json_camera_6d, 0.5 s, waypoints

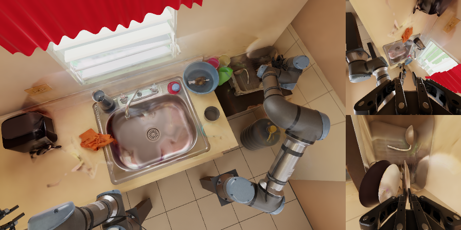R 729 -349 1357, 8 -19 98, -26 -95 -17, 10. L -587 368 732, 61 -45 65, -38 -89 -25, 35. Camera 1395, 0 -30 -95
{"right": {"position": [0.729, -0.349, 1.357], "rotation": [-0.962, 0.241, 0.129, -0.260, -0.951, -0.165], "gripper": 0.010}, "left": {"position": [-0.587, 0.368, 0.732], "rotation": [-0.695, 0.092, 0.713, -0.378, -0.891, -0.253], "gripper": 0.035}}

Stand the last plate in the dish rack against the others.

{"right": {"position": [0.734, -0.333, 1.361], "rotation": [-0.967, 0.222, 0.124, -0.247, -0.934, -0.258], "gripper": 0.000}, "left": {"position": [-0.587, 0.368, 0.732], "rotation": [-0.693, 0.093, 0.715, -0.379, -0.890, -0.252], "gripper": 0.035}}
